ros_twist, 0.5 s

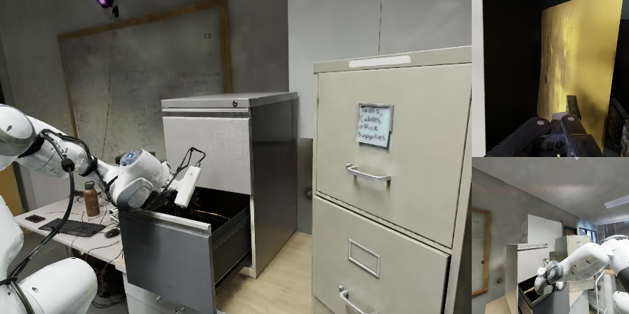R 629 169 295, 70 -4 -72, -72 -4 -70, 29. Camera -174 -560 735, 81 54 -23, 55 -83 -5

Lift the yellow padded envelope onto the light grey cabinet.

twist: {linear: {x: -0.002, y: 0.003, z: -0.001}, angular: {x: 0.01, y: 0.00, z: 0.02}}
gripper: {position: 0.000}
